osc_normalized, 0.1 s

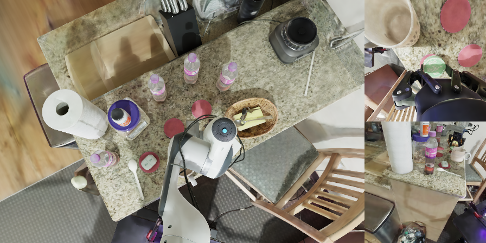R 610 -1 41, 0 1 -100, 96 29 0, 70. Camera 487 80 1079, 16 5 -99, 28 -96 0

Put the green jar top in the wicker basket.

[0.057, -0.046, 0.069, -0.002, -0.005, 0.035, 0.30]
